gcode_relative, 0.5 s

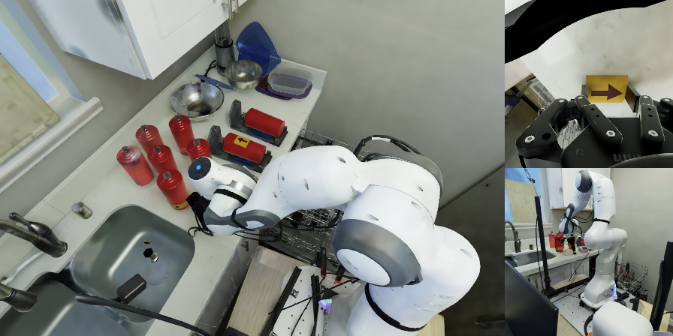R 497 -132 14, -11 -20 -97, 88 -47 -1, 55. Camera 249 197 878, 25 -50 -83, -89 -45 0

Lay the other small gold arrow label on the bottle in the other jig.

G91 G1 X0.3 Y-0.1 Z66.2 A0.0 B0.1 C0.0 S39.9
